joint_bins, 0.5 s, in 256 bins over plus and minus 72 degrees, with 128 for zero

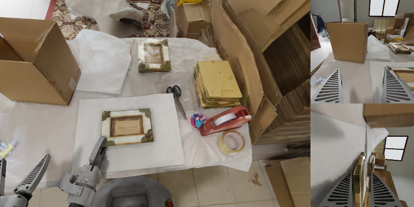R joints -58 23 -63 -58 -47 -78 -48, 416 67 48, 93 -27 -24, 24 -2 97, 50. L joints 128 -4 -8 -162 -6 17 -5, 334 263 216, 92 1 -38, 2 -100 2, 119. Camera 192 -91 779, 48 -10 -87, -11 -99 6

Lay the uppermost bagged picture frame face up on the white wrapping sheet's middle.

114 105 121 88 37 131 230 117 128 128 128 128 128 128 128 252
